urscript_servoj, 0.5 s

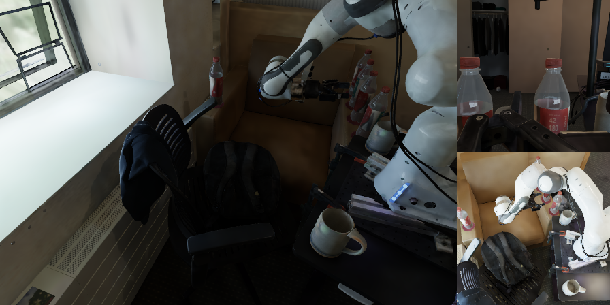R joints -49 67 30 -87 -63 43 -12, 262 -338 123, -95 -25 17, -25 97 1, 88. Camera 119 683 588, 43 -63 -65, -82 -57 1
servoj([-0.8543, 1.1736, 0.5262, -1.5231, -1.0991, 0.7435, -0.2079])
rq_move(0)

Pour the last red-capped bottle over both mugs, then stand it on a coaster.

servoj([-0.8486, 1.1901, 0.5253, -1.5063, -1.1008, 0.7371, -0.2074])
rq_move(1)
